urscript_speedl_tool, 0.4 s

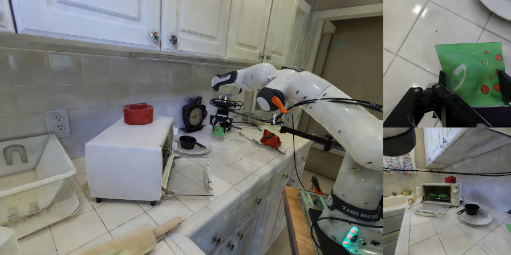R 192 378 1084, -16 88 -44, -95 -2 31, 66. Camera 435, 2 31 95, 100 -6 0

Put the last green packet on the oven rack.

speedl(in_tool([-0.001, 0.000, 0.004, 0.00, 0.00, 0.00]), a=5)
rq_move(179)
